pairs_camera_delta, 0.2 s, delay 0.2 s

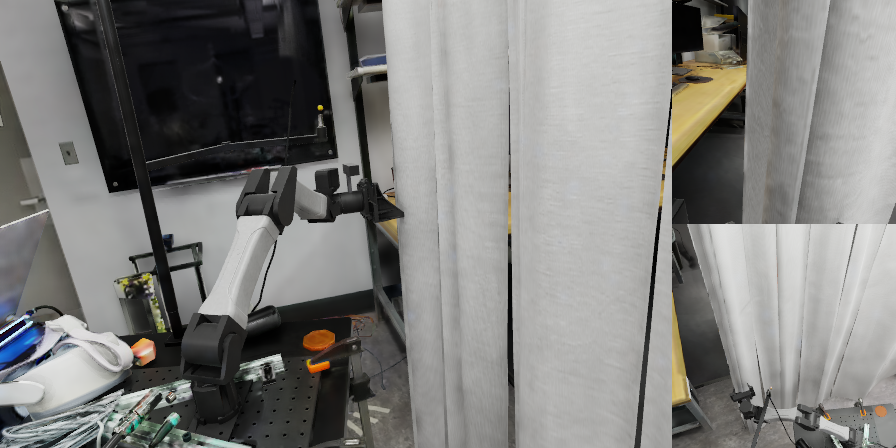R 158 -31 1136, 98 -14 14, 16 20 -97, 74. Camera 454, -13 -95 -28

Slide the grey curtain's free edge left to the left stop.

position x=+0 y=-10 z=+36 rotation rx=+0.7 ry=-4.3 rz=-2.1 grip=+1
